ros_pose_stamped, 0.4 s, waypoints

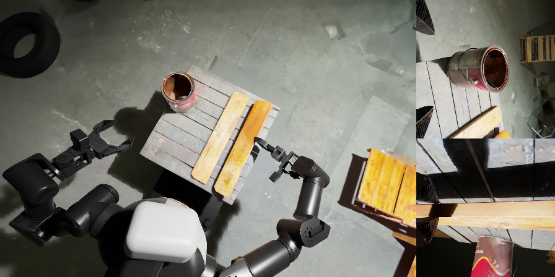R 528 -204 84, 24 86 -46, -1 47 88, 18. L 271 345 301, 80 -19 -57, -24 -97 -1, 92. Camera 287 -27 1060, 13 6 -99, 45 -89 0
right_pose: {position: {x: 0.5283, y: -0.2036, z: 0.0835}, orientation: {x: 0.057, y: 0.852, z: 0.510, w: 0.107}}
right_gripper: {position: 0.0181}
left_pose: {position: {x: 0.2712, y: 0.3447, z: 0.3012}, orientation: {x: 0.879, y: -0.109, z: 0.462, w: 0.049}}
left_gripper: {position: 0.0924}

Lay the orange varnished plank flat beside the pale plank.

right_pose: {position: {x: 0.5282, y: -0.2049, z: 0.0545}, orientation: {x: 0.063, y: 0.852, z: 0.509, w: 0.104}}
right_gripper: {position: 0.0000}
